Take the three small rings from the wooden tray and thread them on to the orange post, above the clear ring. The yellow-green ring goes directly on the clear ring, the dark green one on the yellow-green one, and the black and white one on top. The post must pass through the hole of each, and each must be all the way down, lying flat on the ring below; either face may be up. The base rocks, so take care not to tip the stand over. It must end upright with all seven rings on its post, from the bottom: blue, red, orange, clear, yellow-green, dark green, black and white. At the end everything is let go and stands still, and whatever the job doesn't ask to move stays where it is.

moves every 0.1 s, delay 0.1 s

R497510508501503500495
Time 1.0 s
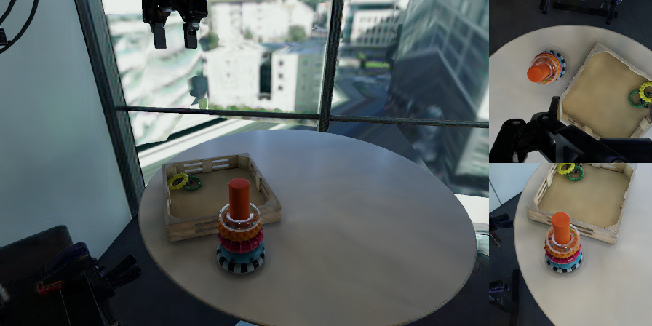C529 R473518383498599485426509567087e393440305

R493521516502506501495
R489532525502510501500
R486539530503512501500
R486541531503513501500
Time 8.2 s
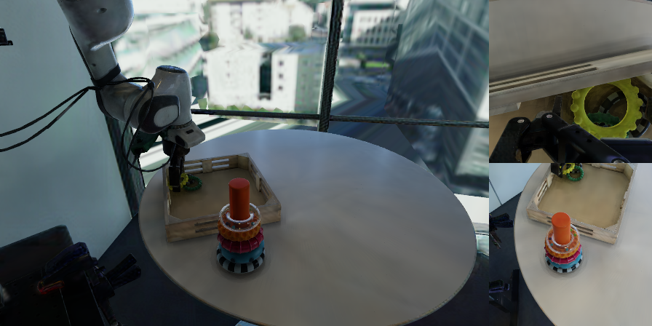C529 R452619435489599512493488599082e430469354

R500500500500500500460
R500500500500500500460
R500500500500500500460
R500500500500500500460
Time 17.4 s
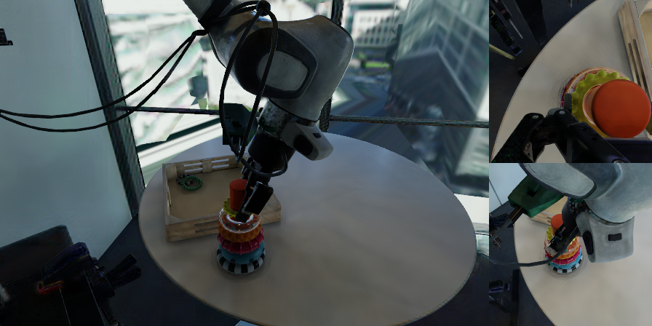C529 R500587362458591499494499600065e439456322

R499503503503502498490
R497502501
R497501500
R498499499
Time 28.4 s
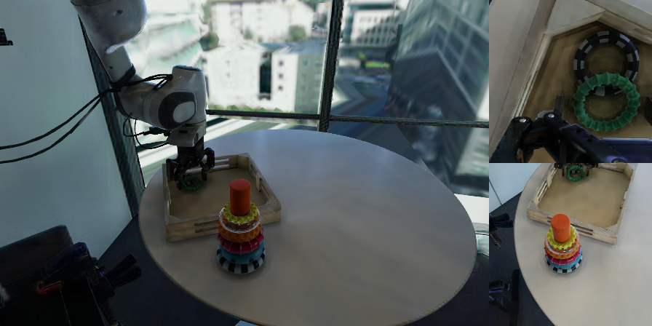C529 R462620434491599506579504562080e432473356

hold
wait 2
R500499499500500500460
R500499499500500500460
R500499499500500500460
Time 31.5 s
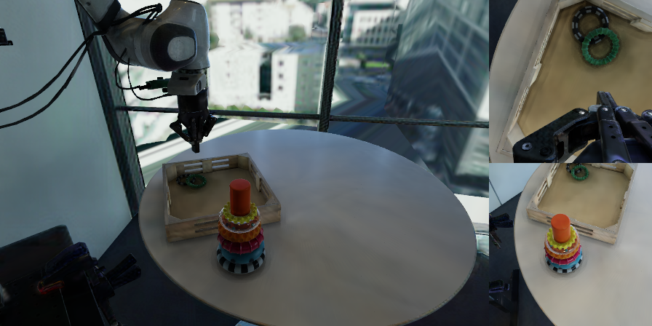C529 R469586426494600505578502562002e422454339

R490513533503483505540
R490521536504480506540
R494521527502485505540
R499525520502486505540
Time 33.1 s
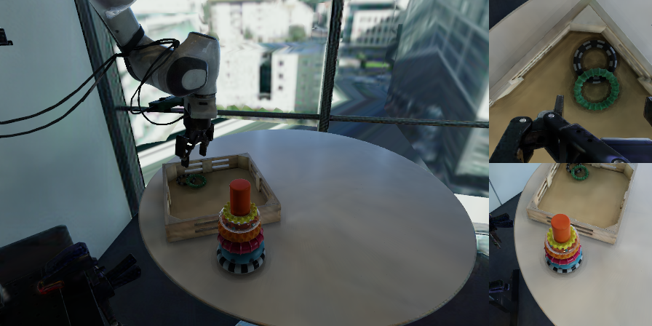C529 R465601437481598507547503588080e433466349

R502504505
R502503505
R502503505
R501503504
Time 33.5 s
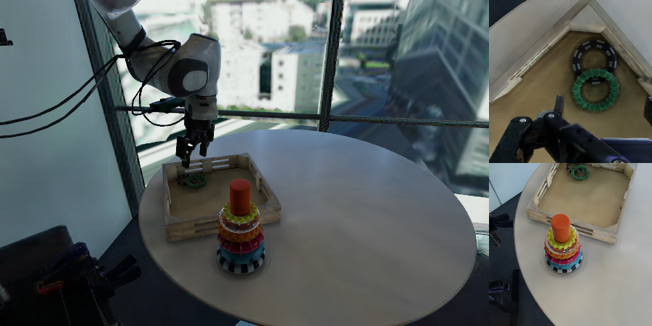C529 R465602438481598507546503589080e433466349

R501503503
R500502502
R500500501
hold
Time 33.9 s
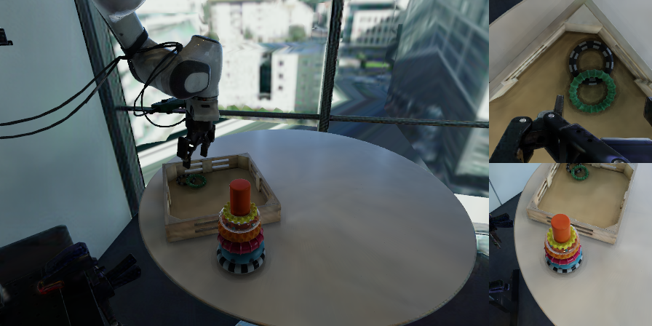C529 R465603439480598507546503589080e434467349

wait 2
R500499498
R500499498
R500499498
R499499498
R499499498
R498509496
R497519493500499499500
R497529493
R498533494
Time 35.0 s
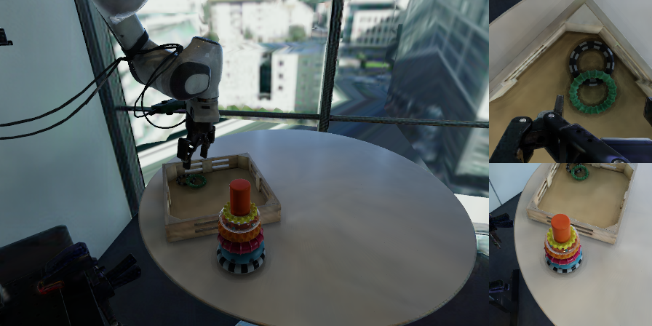C529 R465604438480598507546503589080e435468350

R500532496
R502522497
R503518498
R504514499
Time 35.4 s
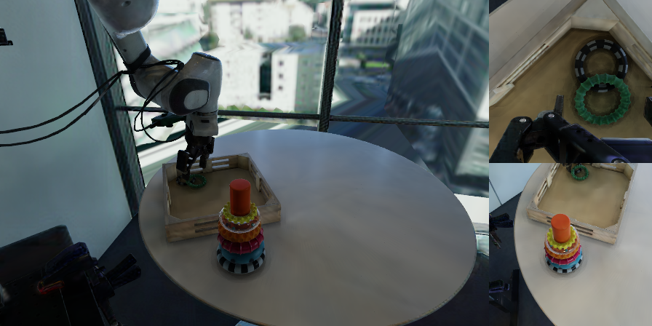C529 R464612437479598507546503589080e437472352

R504513500
R504514500
R504514500
R504514501
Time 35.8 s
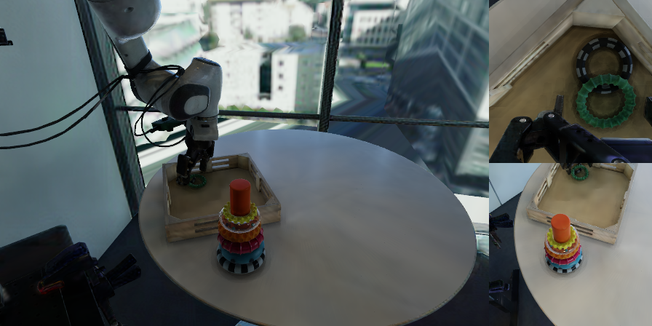C529 R464615437479597508546503589080e437473353

R504515501
R504512502
R504509502
R505507503
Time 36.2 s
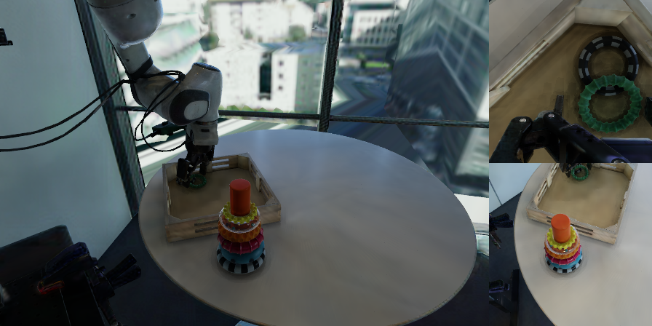C529 R464618436479597508546503589080e438474353

R505505503
R505504502
R505505502
R504505502
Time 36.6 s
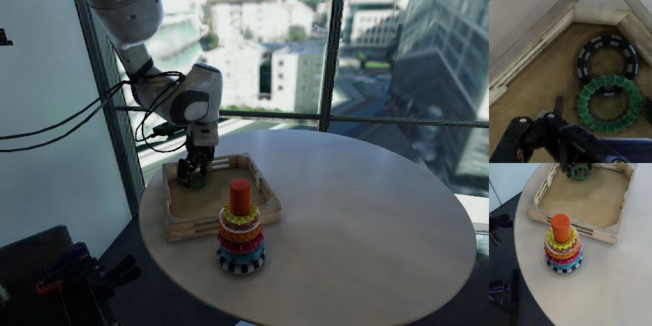C529 R464618436479598508546503589080e438475354

R502504501
R501502501
hold
hold
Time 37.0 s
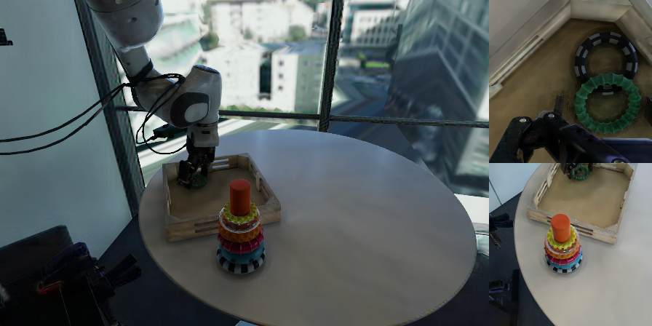C529 R465619437481598508545502589080e438476355

hold
hold
hold
hold
R499499499500500501460
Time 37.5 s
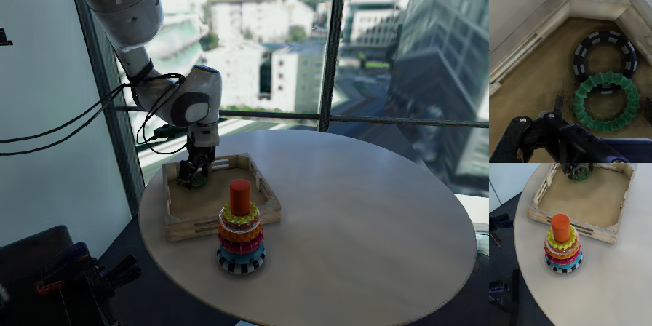C529 R465619437481598508545502589080e438476355

R499499499500500501460
R499499499500500501460
R499499499500500501460
R499499499500500501460
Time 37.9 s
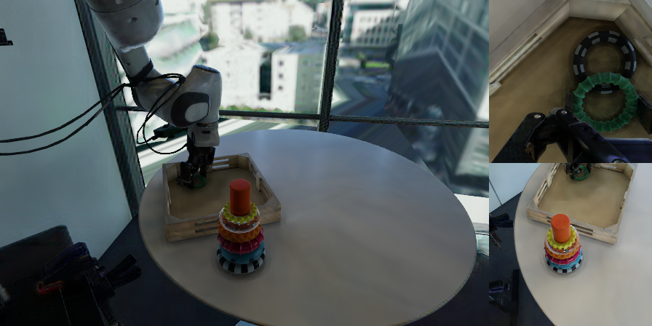C529 R465619437481598508545502589063e438476355

R499499499500500501460
R499499499500500501460
hold
hold
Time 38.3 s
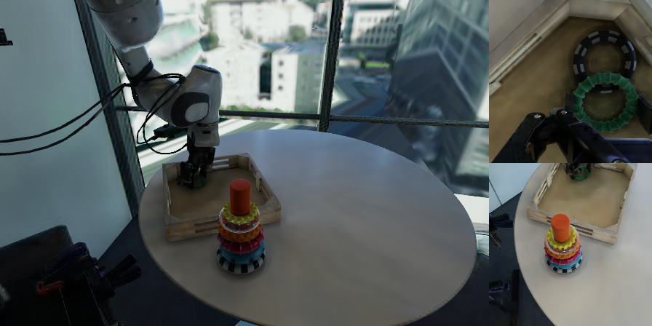C529 R465619437481598508545502589063e438476355

R498500499
R498500499
R498500499
hold
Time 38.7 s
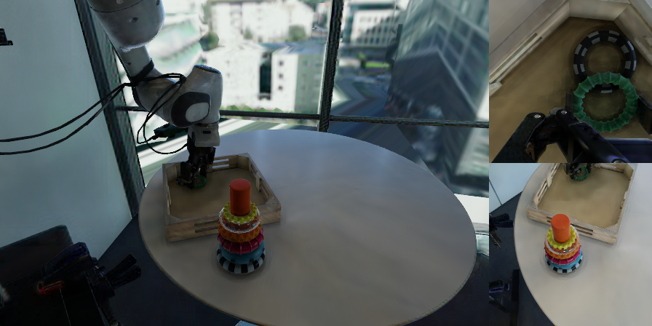C529 R465619437480598508545502589063e438476354

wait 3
R501484499
R501469498
R503445497
R503425495499500499490
R507416484499500497490
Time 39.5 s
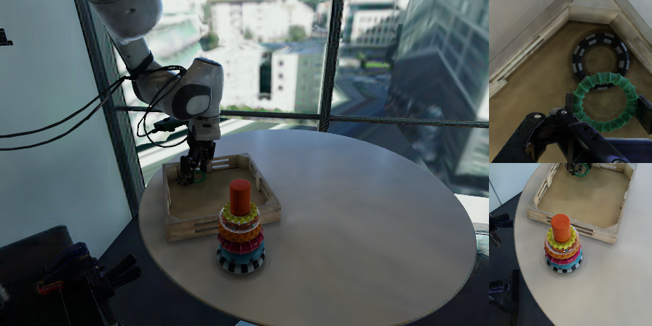C529 R466613437480598507545503589063e437472352

R508415473499501495490
R510433461498502495490
R511452452498502495490
R513467449498501495490
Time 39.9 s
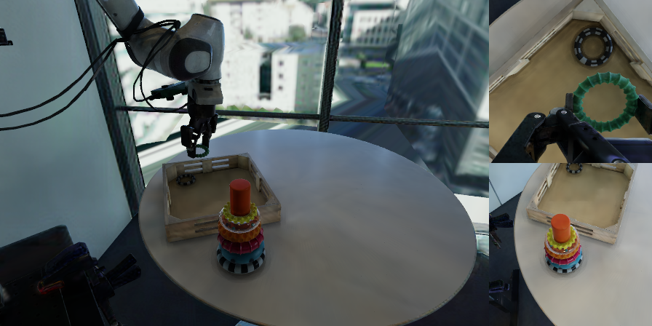C529 R470590433484598506545502589063e430460343

R510479458499501496490
R511482459499500496490
R512481458499499496490
R515479455499499495490
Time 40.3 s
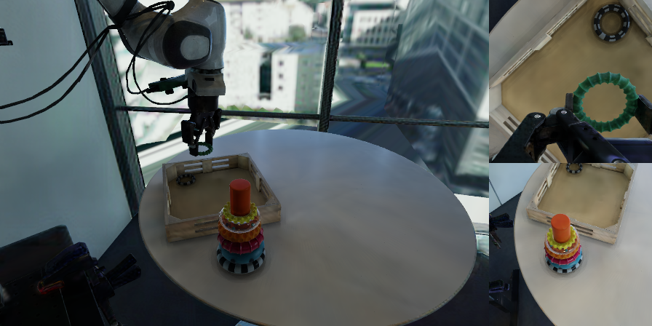C529 R474584421486599505546502589063e426454336

R513480462499499496490
R513478461499499495490
R514478459499499495490
R516477455499499495490
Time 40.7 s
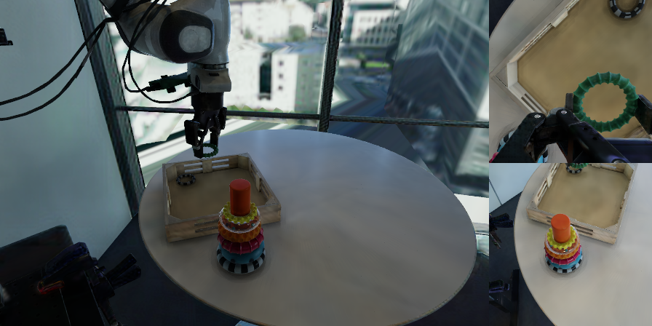C529 R479580411489599503546502589063e423450331

R512479462499499496490
R513478461499499496490
R513478460499499495490
R515477457499499495490
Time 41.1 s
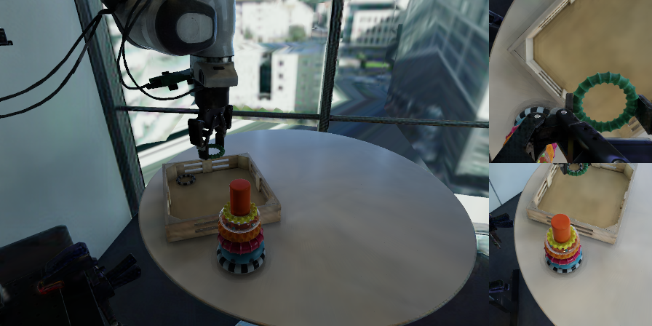C529 R484576400492600502546502589063e419447325

R512480463500499495490
R513481462500499495490
R514482460500499495490
R516482456499499495490
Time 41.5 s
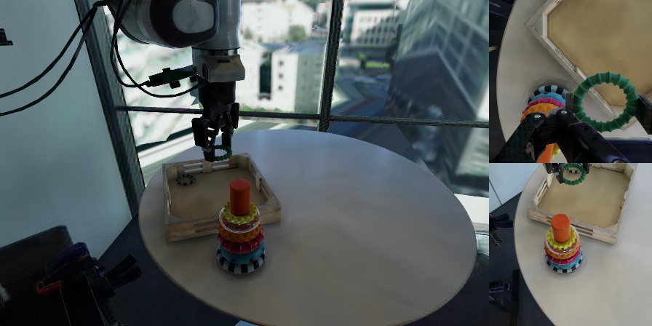C529 R489572390495600501546501589063e416445320

R513485463500499496490
R514488462500499496490
R513491464500499496490
R514493465500498496490
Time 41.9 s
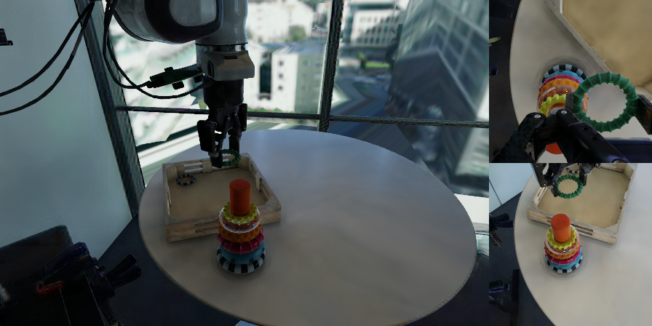C529 R494569379498600499547501588063e413443316

R513494468501498496490
R511494476501499496490
R510495481501499496490
R509496485502499496490
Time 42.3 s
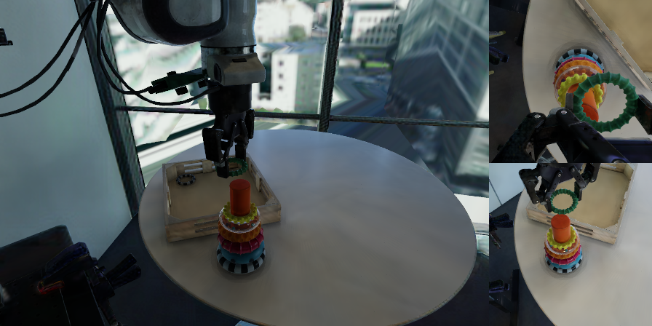C529 R497569369498600498546503588063e412443314

R508497488502498496490
R508497489502498496490
R507496490502499496490
R508496490502499496490
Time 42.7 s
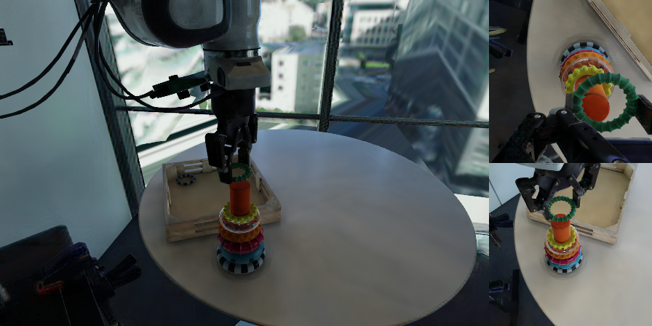C529 R499570366498600498546503589063e412443313

R508496490502499496490
R507495491502499496490
R506495494502499497490
R505494497502499497490
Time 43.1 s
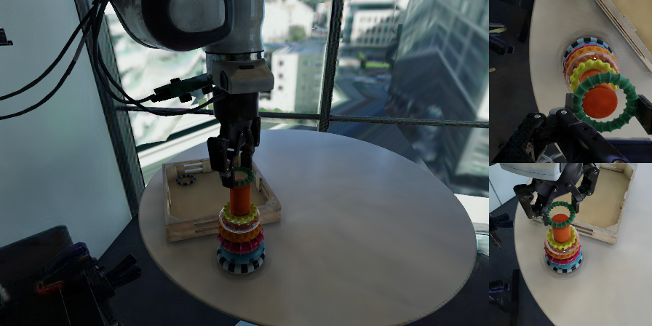C529 R500571363498600498546502589063e412443313

R504494499502499496490
R503494500502499496490
R503494500502499496490
R502495499501499497490
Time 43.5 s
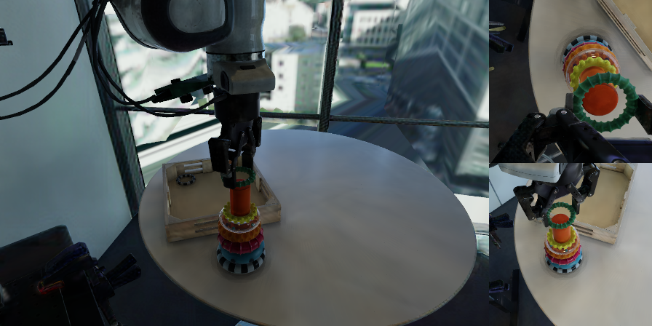C529 R501570363500600499546501589063e412443313

R501496499
R500498499
hold
hold
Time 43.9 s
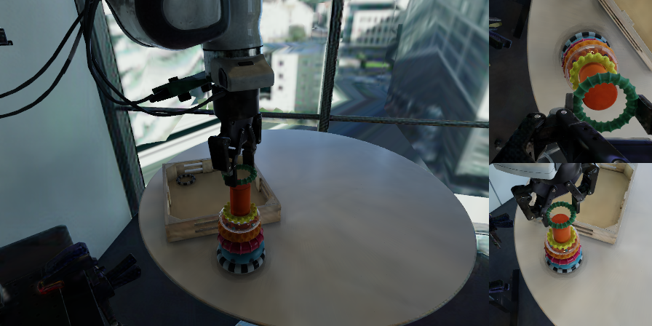C529 R501569362502600500546500589063e411442312

hold
R500501502
hold
hold
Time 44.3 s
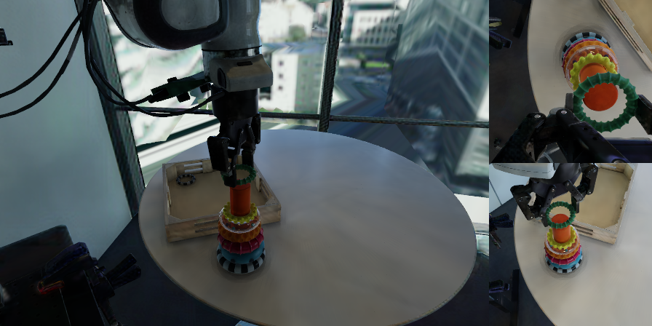C529 R501569362502600500545500589063e410442312

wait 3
R502502499
R503503498498500500490
R503506498
R502509499
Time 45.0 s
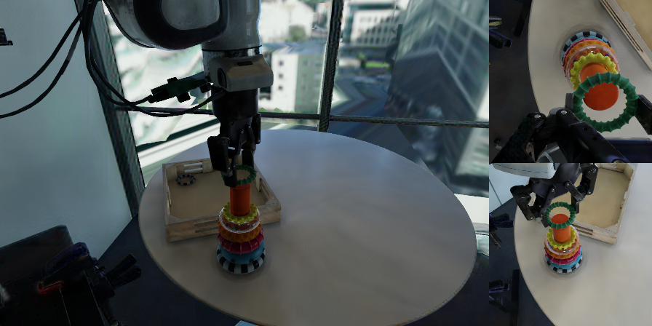C529 R501569362502600499545500589063e411442312

R502512500
R502513501
R502513501
R501512501
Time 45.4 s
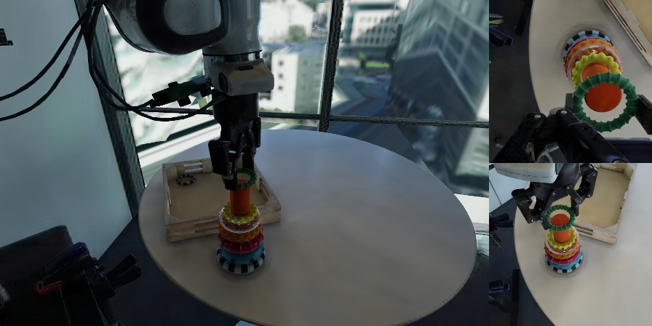C529 R501571362502600498544501590063e412442312

R501511501
R501511501
R501511501
R501512501
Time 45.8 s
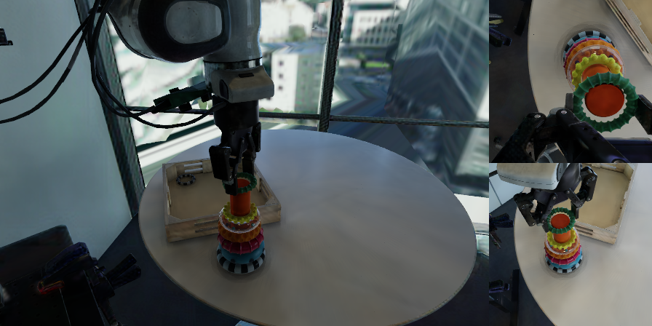C529 R501573362502600498544501590063e413443313

R501516501
R501519500
R501522500
R501523500
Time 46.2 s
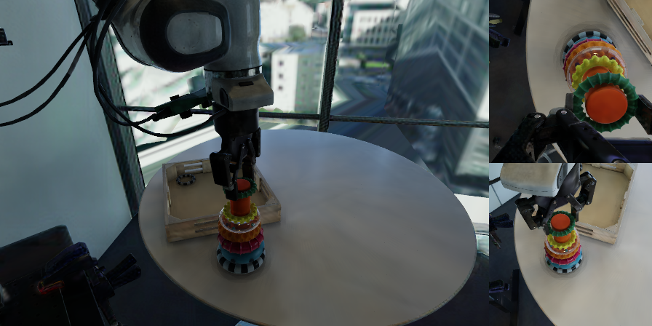C529 R501577362502600498544501590063e415443314

R501521500
R501516500
R501514500
R501512500
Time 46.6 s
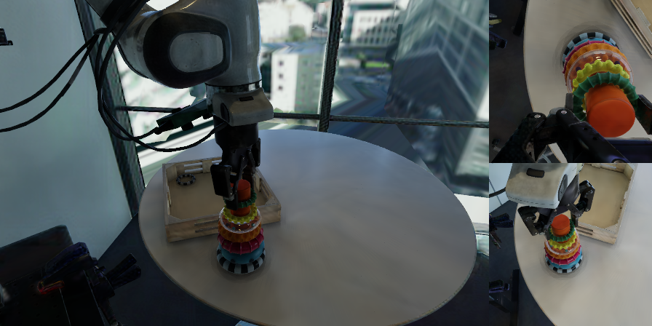C529 R501581361502600498544501590063e418444316

R501513500
R501514500
R501514500
R501512500
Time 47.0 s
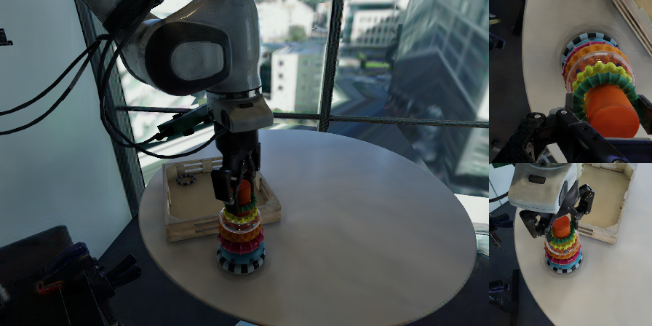C529 R501584362502600498544501590063e419445317

R501509500
R500506500
R501505500
R501504500
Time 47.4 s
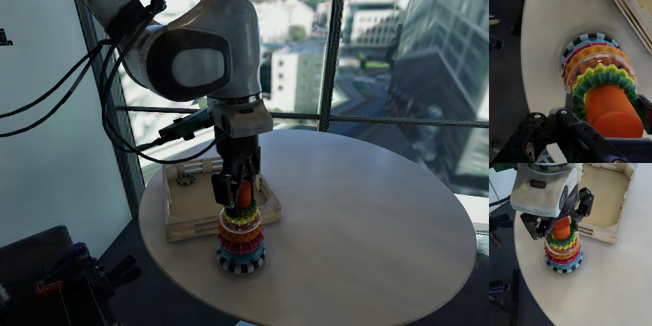C529 R501586361502600498544501590063e421446317

R500504500
R500503500
hold
hold
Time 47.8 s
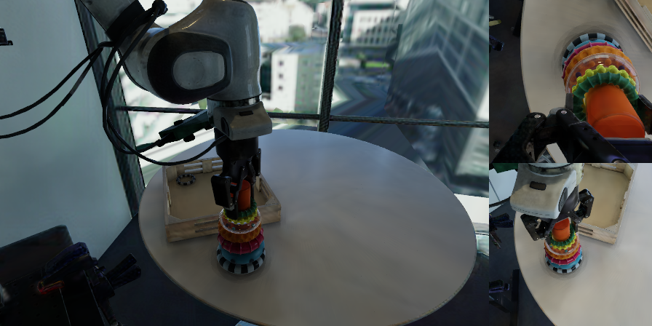C529 R501587361502600498545501589063e421446318

hold
hold
hold
R501499501500500500514
R501499501500500500510
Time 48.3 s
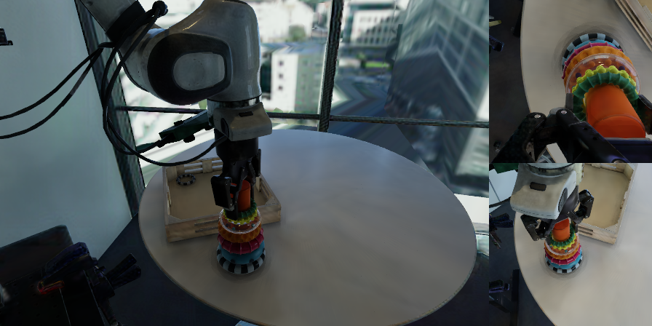C529 R501587361502600498545501589063e421446318

R501499501500500500510
hold
hold
hold
